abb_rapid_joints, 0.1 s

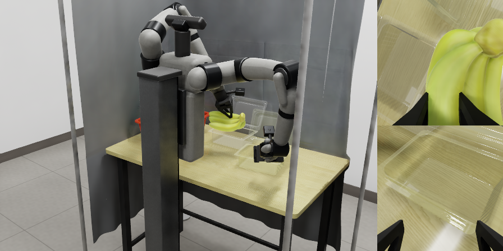R joints -2 106 -69 -122 29 -42 5, 261 -250 103, 64 58 -51, 67 -74 0, 70. L joints -112 18 -127 -110 104 5 13, 380 17 194, 36 -27 -89, -84 -52 -18, 27. Torso joints 640. Base. Camera -1158 -1065 823, 71 62 -34, 66 -75 0
T_ROB_R: MoveAbsJ [-2.0,105.7,-68.7,-122.1,29.2,-42.2,4.8], vmax, fine, tool0;
T_ROB_R: g_MoveTo 70.3;
T_ROB_L: MoveAbsJ [-111.6,18.1,-126.6,-110.2,103.9,5.0,13.4], vmax, fine, tool0;
T_ROB_L: g_MoveTo 26.8;
Set_torso [640.0];
Set_base [0.0,0.0,0.0];

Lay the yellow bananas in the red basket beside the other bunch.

T_ROB_R: MoveAbsJ [-2.8,107.5,-69.1,-123.2,29.4,-41.5,3.8], vmax, fine, tool0;
T_ROB_R: g_MoveTo 70.4;
T_ROB_L: MoveAbsJ [-113.9,24.1,-130.8,-111.5,101.7,3.8,10.9], vmax, fine, tool0;
T_ROB_L: g_MoveTo 20.1;
Set_base [-0.3,0.2,0.0];
